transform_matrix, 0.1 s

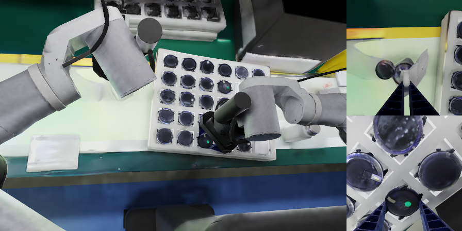R 247 -29 61, 0 0 -100, -78 -62 0, 48. L 418 228 168, 41 -1 -91, 0 -100 2, 8. Camera 128 217 739, 28 -20 -94, -5 -98 19
right matrix: 0.621 -0.784 0.000 0.247 -0.784 -0.621 -0.002 -0.029 0.002 0.001 -1.000 0.061; gripper: 0.048
left matrix: 0.913 0.000 0.408 0.418 0.007 -1.000 -0.014 0.228 0.408 0.015 -0.913 0.168; gripper: 0.008

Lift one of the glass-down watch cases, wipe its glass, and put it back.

right matrix: 0.620 -0.785 -0.001 0.248 -0.785 -0.620 -0.002 -0.029 0.001 0.002 -1.000 0.069; gripper: 0.031
left matrix: 0.916 -0.018 0.401 0.418 0.017 -0.996 -0.083 0.225 0.401 0.083 -0.912 0.183; gripper: 0.000
